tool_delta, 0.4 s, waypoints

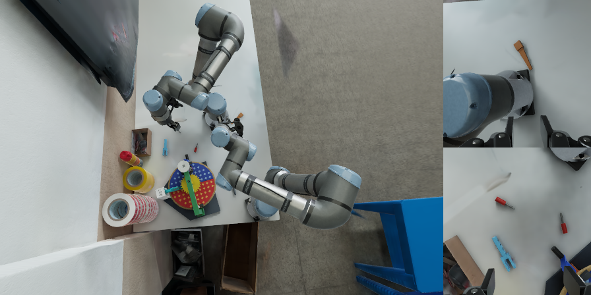R -271 1159 430, 1 100 0, 90 -1 -44, 74. L 10 1156 426, 6 88 47, 26 44 -86, 31. Camera 1429, 0 96 26, 100 0 0

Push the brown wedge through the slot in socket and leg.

R500500500500500500501 L580478647475482474500
